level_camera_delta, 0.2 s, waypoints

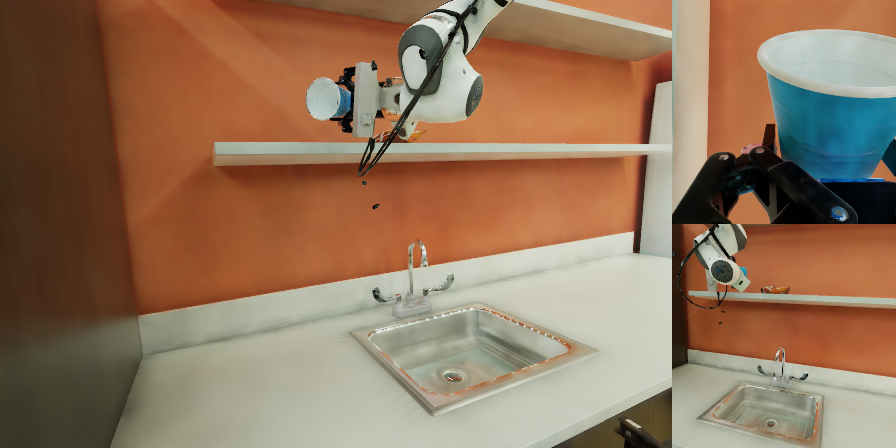R 3 -190 824, -72 -16 68, 6 -98 -17, 71. Camera 421, -1 13 99, 100 5 0

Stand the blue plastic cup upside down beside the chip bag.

R470502539508503495501
